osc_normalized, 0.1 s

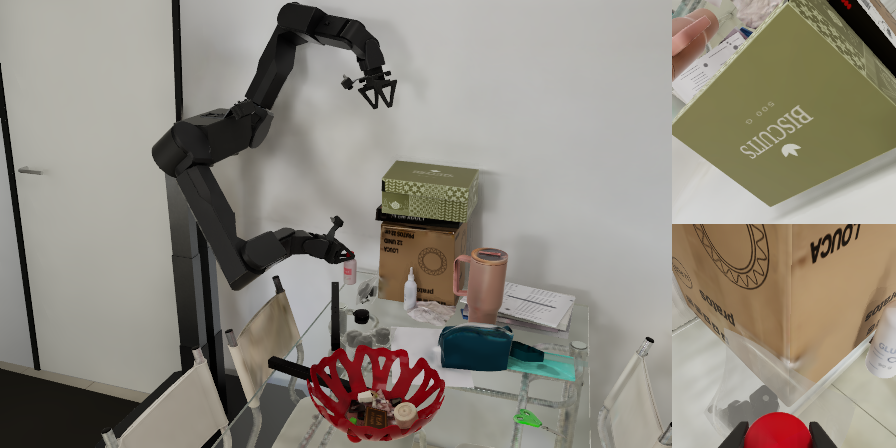R 389 100 174, 63 65 -42, 72 -70 -1, 23. L 456 197 634, 29 -1 -96, -64 74 -20, 99. Camera 975 -1678 961, -31 89 -34, 94 33 0

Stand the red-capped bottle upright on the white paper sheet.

[0.128, -0.122, -0.004, 0.000, 0.000, -0.020, 0.76, 0.000, 0.000, 0.000, 0.000, 0.000, 0.000, -0.98]
